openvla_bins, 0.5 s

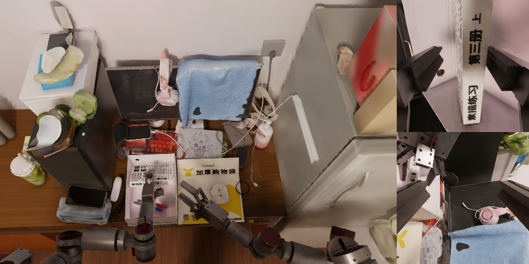R -68 206 1159, -79 -54 29, 13 -60 -79, 81. L -193 193 1323, -6 -35 94, 4 94 35, 53. Camera 1322, 1 -49 -87

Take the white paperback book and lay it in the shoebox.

128 128 128 128 128 128 255 128 131 132 127 127 128 255
